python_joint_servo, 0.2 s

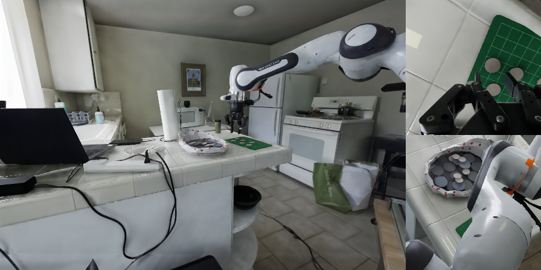R joints -37 43 40 -75 -27 110 -92, 724 -131 49, 3 0 -100, -100 -7 -3, 42. Camera 230 694 237, 65 -73 -21, -75 -67 -2
arm.servo_j([-0.653, 0.744, 0.691, -1.303, -0.479, 1.917, -1.599])
arm.gripper.move(0.042)

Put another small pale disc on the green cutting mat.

arm.servo_j([-0.561, 0.749, 0.690, -1.220, -0.438, 1.854, -1.399])
arm.gripper.move(0.041)
